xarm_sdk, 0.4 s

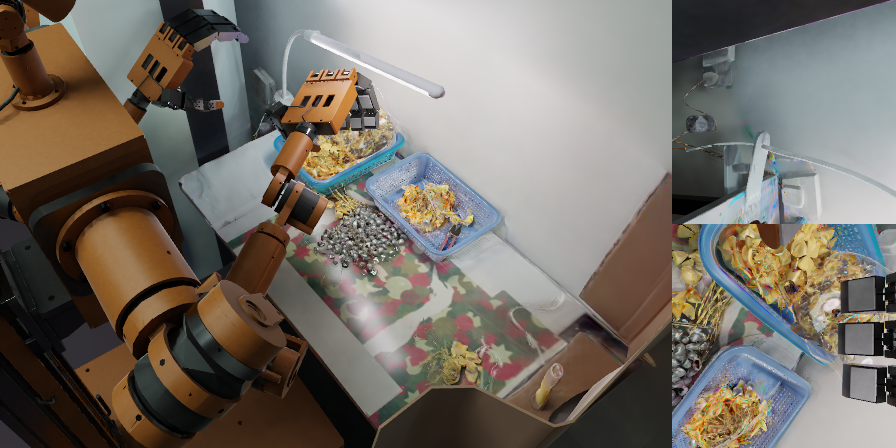R 519 121 158, 9 -13 -99, -94 30 -13, 61, tips -130 -49 135, -161 -117 132, -139 -146 130, -116 -172 117. L 406 434 164, 57 2 -82, 54 75 39, 121, tips -132 38 143, -217 178 106, -192 209 104, -161 233 94. Camera -44 -709 1049, 37 53 -76, 82 -58 0
right.set_servo_cartesian([519.5, 121.4, 157.8, -172.7, -5.3, -108.5])
right.set_gripper_position(451)
right.move_thumb(-130.2, -49.3, 135.0)
right.move_index(-160.9, -116.6, 132.0)
right.move_middle(-139.1, -146.4, 129.8)
right.move_ring(-115.8, -172.3, 116.7)
left.set_servo_cartesian([406.3, 433.9, 164.3, 154.3, 24.6, 132.9])
left.set_gripper_position(850)
left.move_thumb(-131.5, 38.1, 142.9)
left.move_index(-217.2, 178.4, 105.8)
left.move_middle(-192.2, 209.3, 103.9)
left.move_ring(-161.2, 232.6, 93.5)

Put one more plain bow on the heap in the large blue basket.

right.set_servo_cartesian([503.2, 118.2, 147.7, -173.3, -4.4, -109.0])
right.set_gripper_position(448)
right.move_thumb(-130.2, -49.8, 134.6)
right.move_index(-160.7, -116.5, 132.2)
right.move_middle(-138.6, -146.0, 130.0)
right.move_ring(-115.3, -171.8, 116.8)
left.set_servo_cartesian([406.7, 435.9, 163.0, 154.2, 24.7, 132.9])
left.move_thumb(-131.4, 37.5, 143.2)
left.move_index(-216.6, 178.0, 106.4)
left.move_middle(-191.5, 208.8, 104.7)
left.move_ring(-160.4, 231.9, 94.4)
